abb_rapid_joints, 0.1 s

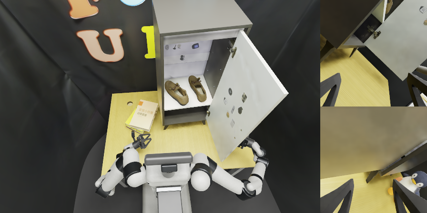R joints 48 67 45 -82 61 -64 -87, 272 -461 271, 61 75 -26, 69 -34 64, 53. L joints 25 51 -11 -107 65 2 -66, 341 110 166, 39 -89 23, -71 -14 69, 89. Camera -195 23 1364, 56 0 -83, -4 -100 -3
T_ROB_R: MoveAbsJ [48.2,66.7,44.9,-81.7,61.2,-64.1,-87.2], vmax, fine, tool0;
T_ROB_R: g_MoveTo 52.6;
T_ROB_L: MoveAbsJ [24.8,51.0,-11.1,-106.7,65.2,2.0,-65.9], vmax, fine, tool0;
T_ROB_L: g_MoveTo 88.5;

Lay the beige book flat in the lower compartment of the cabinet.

T_ROB_R: g_MoveTo 53.9;
T_ROB_L: MoveAbsJ [26.6,51.2,-10.4,-105.4,72.6,5.9,-62.9], vmax, fine, tool0;
T_ROB_L: g_MoveTo 89.8;
